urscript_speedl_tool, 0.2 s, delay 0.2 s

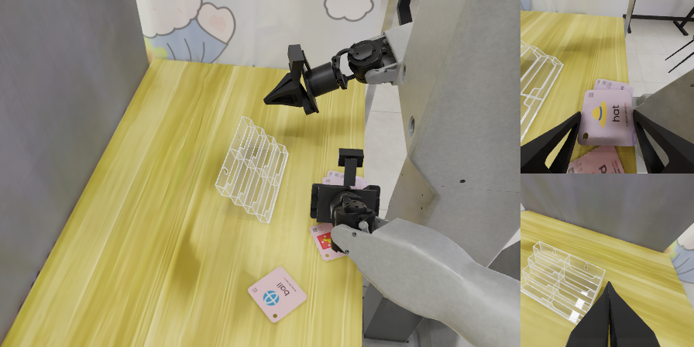R 18 609 705, -92 39 -8, -15 -15 98, 0. L 161 698 524, 10 62 78, 99 -3 -10, 78. Camera 740, 0 77 64, 100 0 0

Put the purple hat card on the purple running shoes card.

speedl(in_tool([0.000, 0.000, 0.000, 0.00, 0.00, 0.00]), a=5) # right
rq_move(255) # right
speedl(in_tool([0.022, 0.018, 0.040, -0.13, -0.01, 0.08]), a=5) # left
rq_move(42) # left
